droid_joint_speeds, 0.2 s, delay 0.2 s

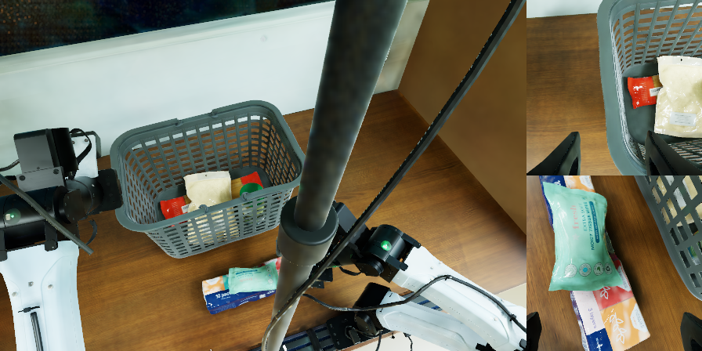R joints 33 40 38 -52 -14 -36, 156 -104 161, 36 52 -77, 92 -34 19, 91. L joints -4 77 105 -75 0 1, 317 233 376, 69 -5 -73, -7 -100 0, 41. Camera -110 53 886, 57 -18 -80, -31 -95 0

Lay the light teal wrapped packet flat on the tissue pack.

[-0.17, -0.03, 0.04, -0.13, -0.08, -0.10, 0.12, 0.00, 0.00, 0.00, 0.00, 0.00, 0.00, 0.60]
